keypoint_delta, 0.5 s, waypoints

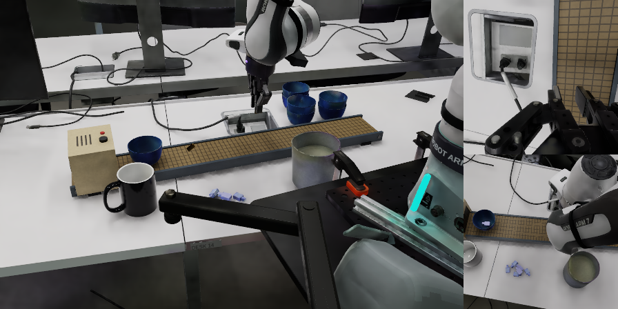R 65 538 1080, -4 98 18, 28 18 -94, 25. Camera 667, 0 54 84, 100 0 0

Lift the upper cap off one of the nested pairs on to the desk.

R665518594493498502492499511
